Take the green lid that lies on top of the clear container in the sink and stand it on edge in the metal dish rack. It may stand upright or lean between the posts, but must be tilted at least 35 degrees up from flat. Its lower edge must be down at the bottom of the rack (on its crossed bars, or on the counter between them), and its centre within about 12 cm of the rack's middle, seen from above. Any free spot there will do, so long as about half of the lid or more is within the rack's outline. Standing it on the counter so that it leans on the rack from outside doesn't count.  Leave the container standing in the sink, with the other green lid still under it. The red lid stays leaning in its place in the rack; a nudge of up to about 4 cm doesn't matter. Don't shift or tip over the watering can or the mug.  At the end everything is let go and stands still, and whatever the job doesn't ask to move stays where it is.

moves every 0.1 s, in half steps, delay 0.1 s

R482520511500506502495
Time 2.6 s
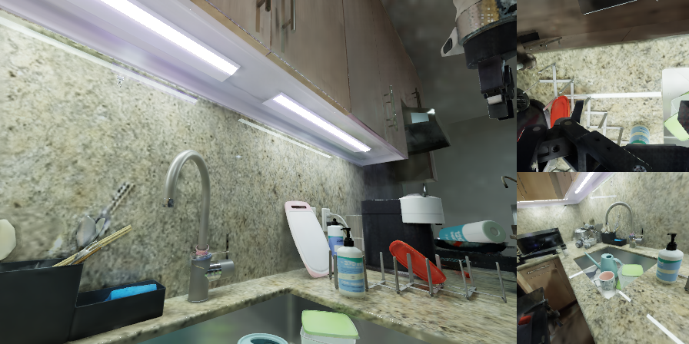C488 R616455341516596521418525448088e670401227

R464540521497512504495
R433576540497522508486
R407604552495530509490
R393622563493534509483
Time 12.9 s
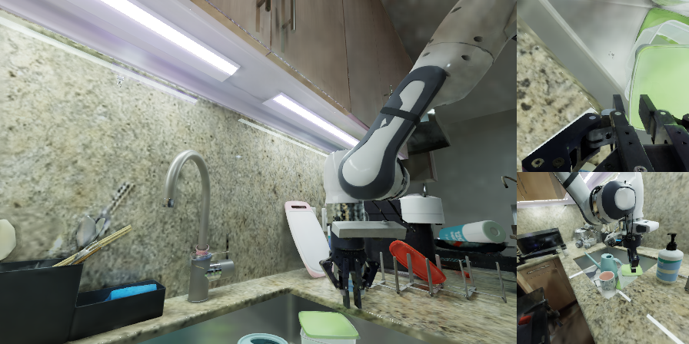C488 R554551379503600502400503497021e612412306

R483526505499508504500
R485518506499508504500
R487512506499508504500
R487508506498506502500
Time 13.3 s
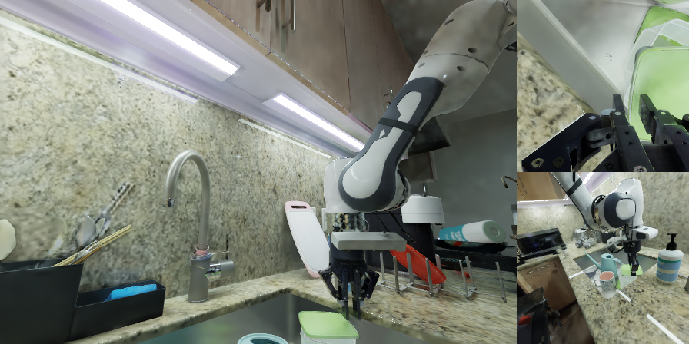C488 R553555379502600502400502498021e610415308

R487506504498506502500
R489504504498506502500
R489504504498506502500
R489502504498506502500
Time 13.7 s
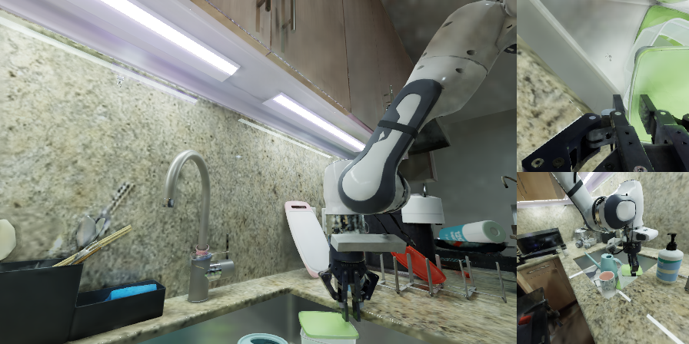C488 R553555379502600502400502498021e610415308

R489502504498506502500
R490502502498506502500
R494502501
hold
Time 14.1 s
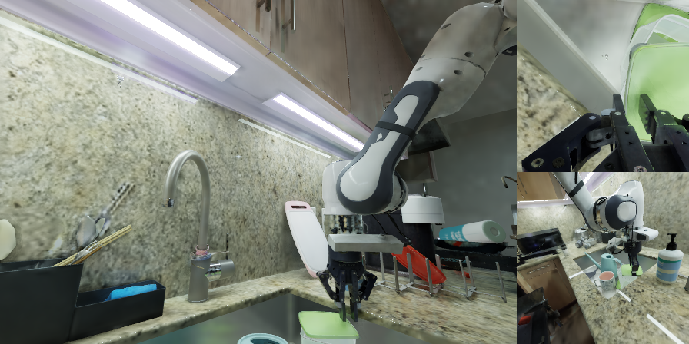C488 R551556380501600502400501500021e610416309

hold
R503498496
R503498496
R503498496
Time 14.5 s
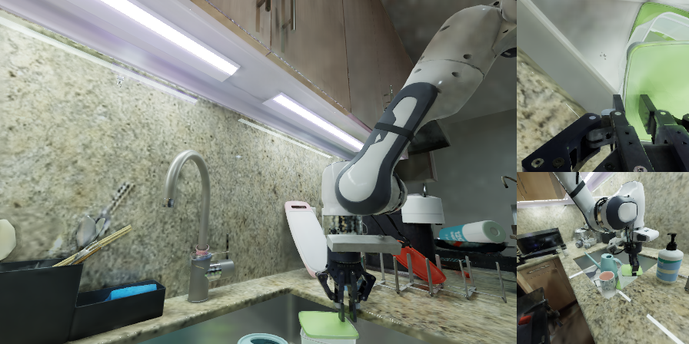C488 R551556380501600501400501501021e610416309

R502498498
R502498498
hold
hold
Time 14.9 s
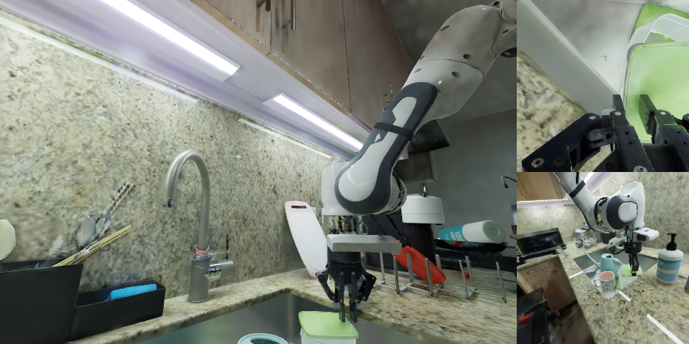C488 R551556379501600501400501501021e610416309

hold
R503498494500498502500
R501498492497498504500
R502498488
R504500484
R506500487
R508500487
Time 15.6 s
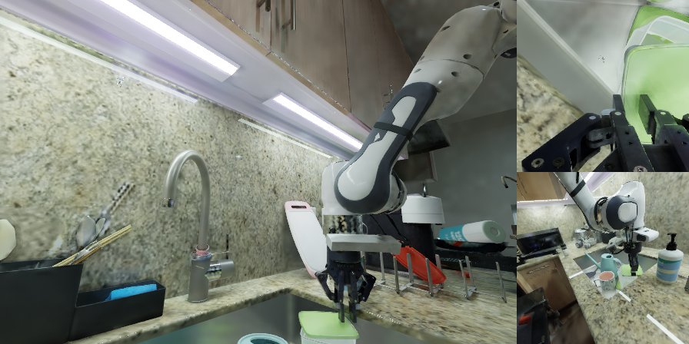C488 R551556379500600500400500502021e610416310

R508498489
R510498489
R509498491
R509498491
R507498491
R505496495
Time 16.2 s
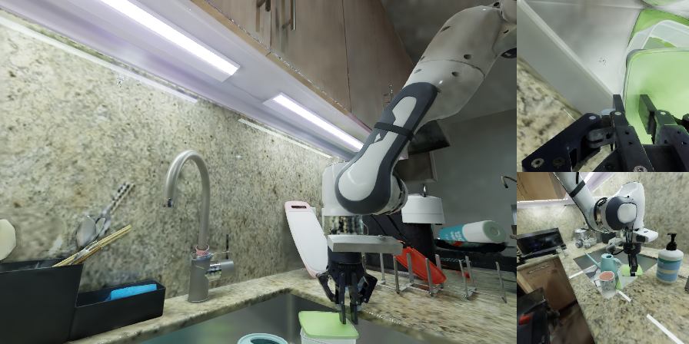C488 R552556378500600499400500501021e610416309

R503494496
R500496500
hold
hold
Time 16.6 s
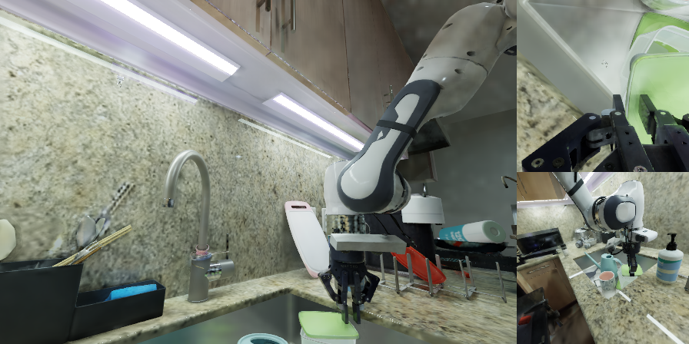C488 R552555377500600499400500500021e611415309

R498502502
hold
hold
hold
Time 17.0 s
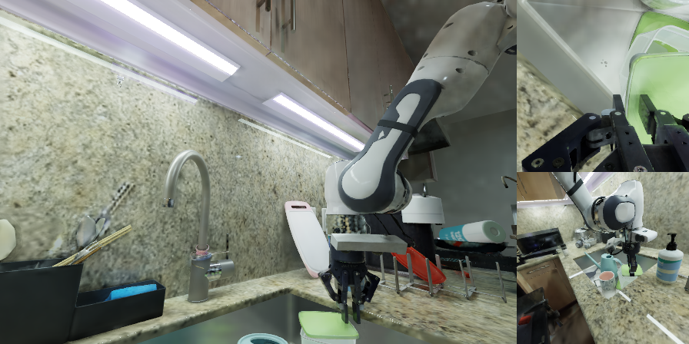C488 R552556377499600500400499500021e611415309

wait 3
R498506502
R498508502
R498512502
R498514502
R498514502
R498514502
R498512502
R498512502
R497510504
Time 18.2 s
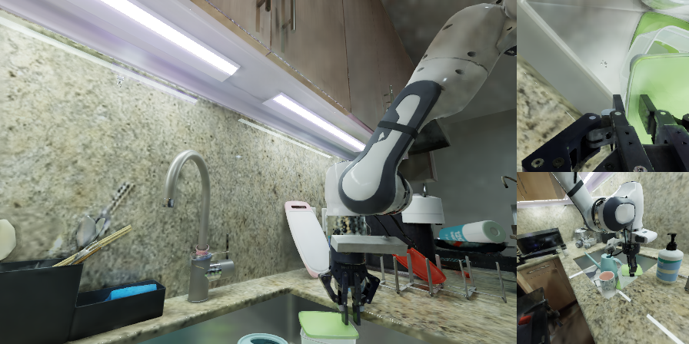C488 R552557377499600499400499500021e611415309

R497506504
R497504504
R499502504
R499502504
R497502504
R499502504
hold
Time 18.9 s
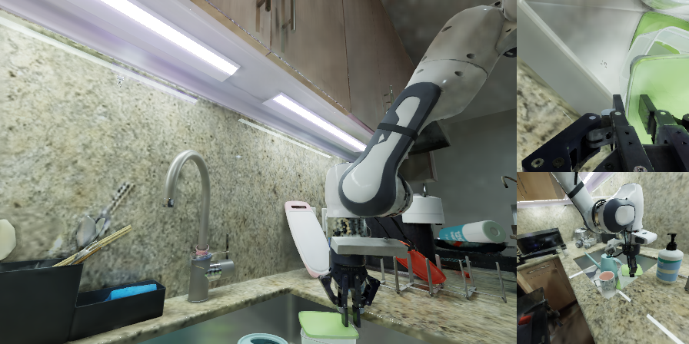C488 R552557377499600500400499500021e610416309

hold
hold
hold
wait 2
R502502500500500498479
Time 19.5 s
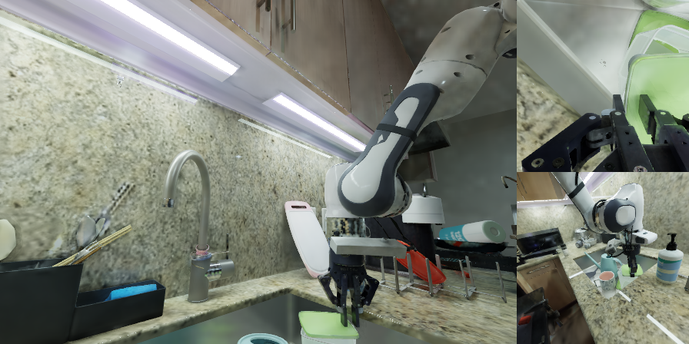C488 R552557378499600500400499500021e610416310

R502502500500500498479
R502502498500500498483
R502502498498500498493
R503502496498500498494
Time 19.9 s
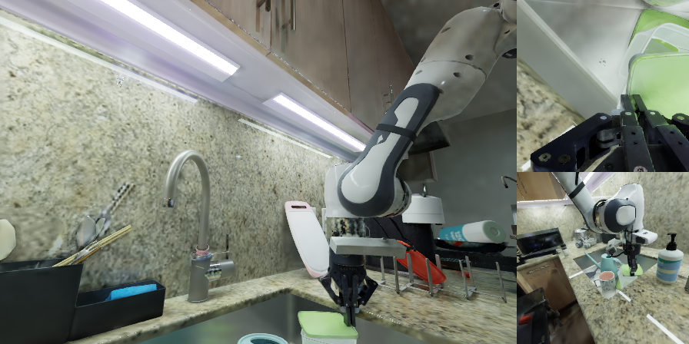C488 R552557378499600500400499500006e610416310

R503502496498500498494
R503502496498500498494
R503502496
R503502496
R503502496
R503502496
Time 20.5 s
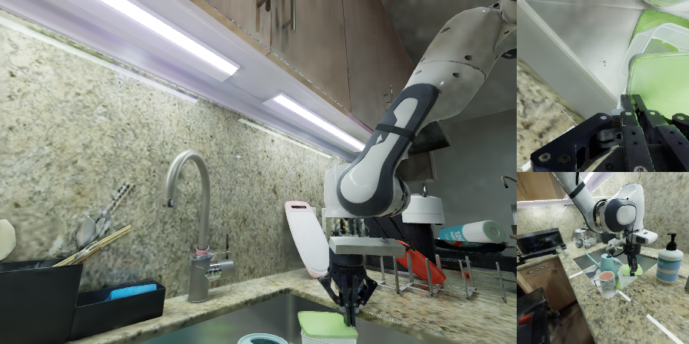C488 R552557378499600499400499500006e610416310

R503502496
R503502496
R503502496
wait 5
R501496496
R499490496
R497476493
R495462493
R497436493
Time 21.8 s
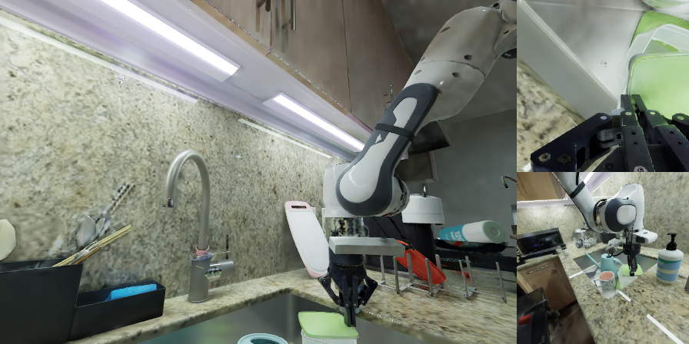C488 R552557377501600498400501500006e610416309

R494414499
R495390505506494501494
R497376508508488499494
R501368508513476494494
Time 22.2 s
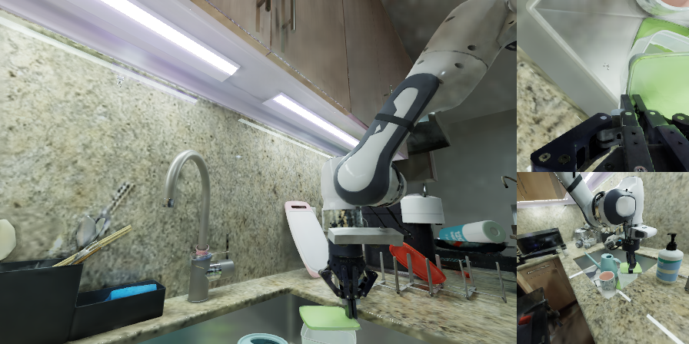C488 R552549376503600498400503498006e611413306

R507366509516464488494
R515366510517456484494
R521370511517452482494
R530372515517450482494
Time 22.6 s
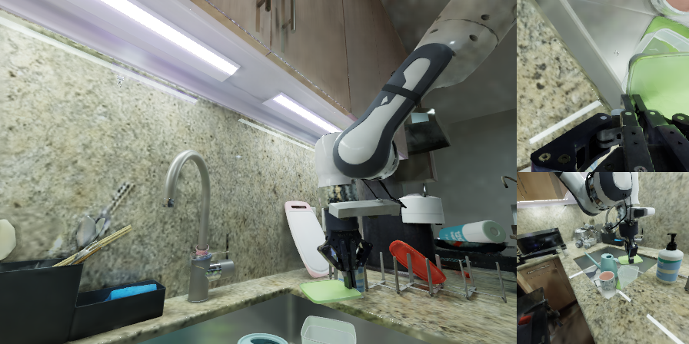C488 R554535377512599505403513482006e614407300

R536376518517448482494
R542380519517448482494
R548386515515448482494
R557392513515448482494
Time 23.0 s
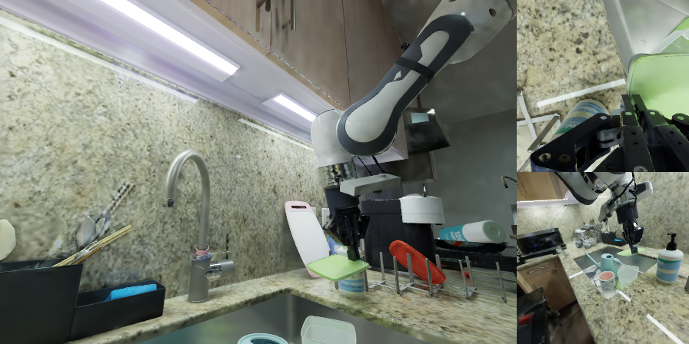C488 R559521381522596516412527461006e618402294

R561396511515448482494
R567402512515446482494
R571406511515446482494
R575416512513448482494
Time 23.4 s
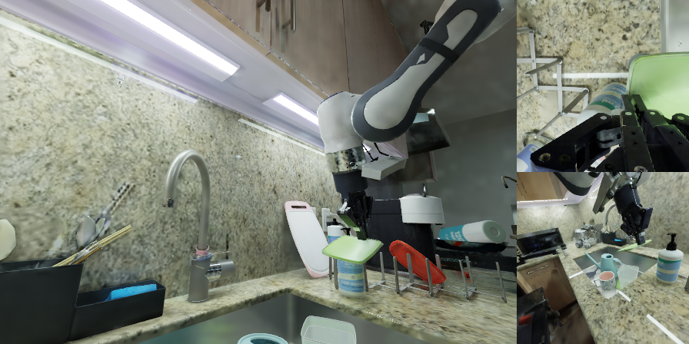C488 R569510385528592529427540445006e624398288

R571426511513452484494
R556440507510458489494
R544450505509462493494
R534458505509466497494
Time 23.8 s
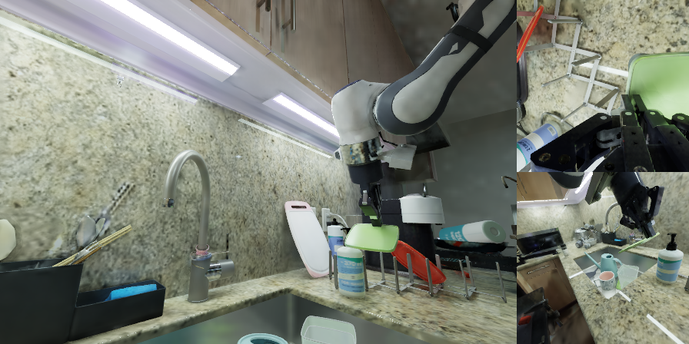C488 R579503388533587538443550435006e629394282

R528464504508470499494
R522466503506472501494
R510470500506478503494
R506472499505480505494
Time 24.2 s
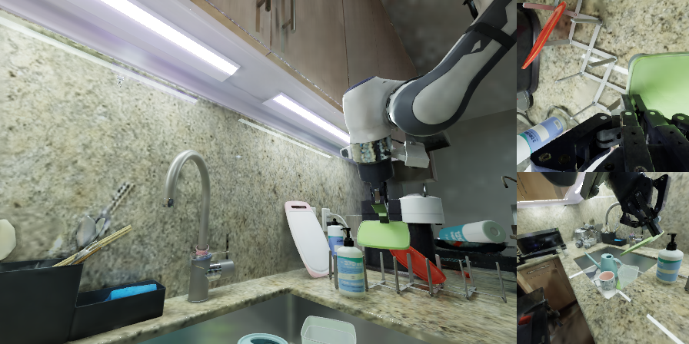C488 R584501389533585542451553431006e632393280

R506472501505480505494
R508472501505480505494
R510472503506480503494
R508472501505482505494
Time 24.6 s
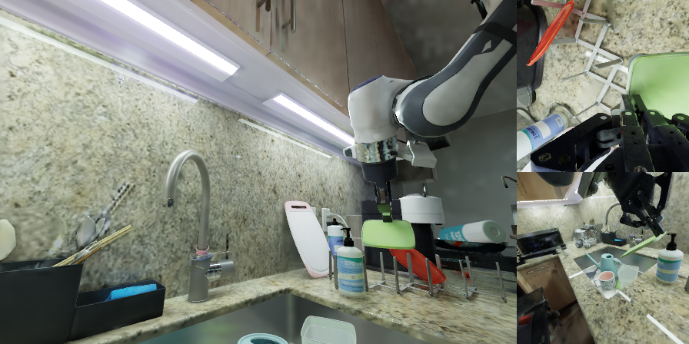C488 R587501390533583545455555430006e633393279

R504472501503482505494
R498474498503484507494
R494474497503486507494
R492476497503488507494
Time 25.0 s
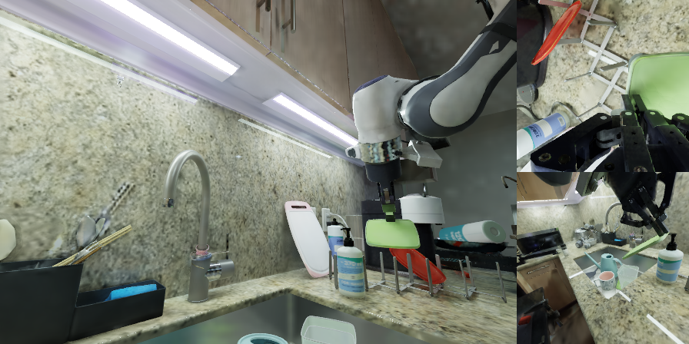C488 R588500390532583546458556429006e634392278

R492476497503488507494
R490476497503488509494
R494478497503490507494
R497484495501494504494
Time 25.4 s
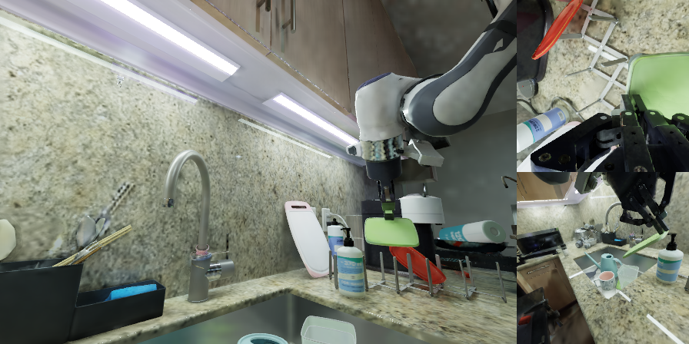C488 R587498391529583548459556428006e635392277

R499492496
R496500497
R496504499
R496506501
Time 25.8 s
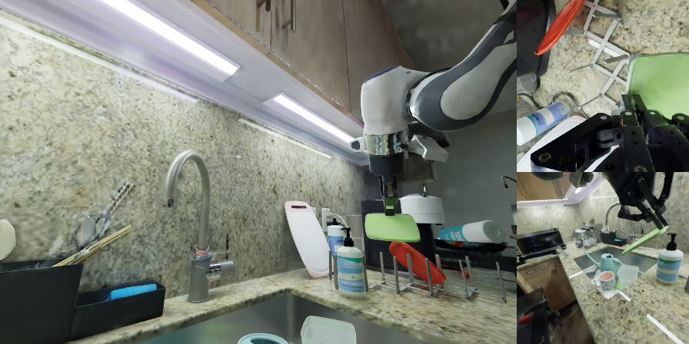C488 R588497390527583549460556427006e637391275

R498504502
R497504504
R497504504
R497504504
R497504504
R497502504
R497502504
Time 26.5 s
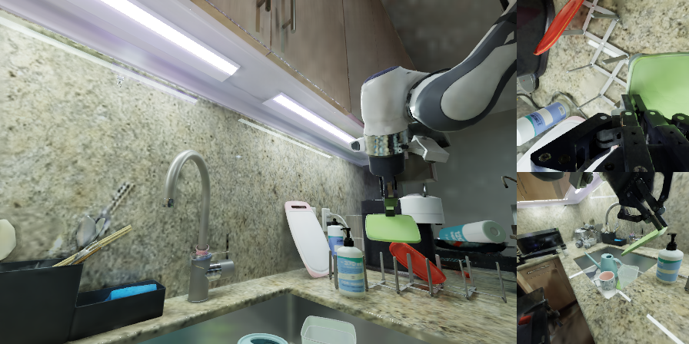C488 R588497390527583549460556427006e637391275

R495500503
R495498503
R495498503
R497498504
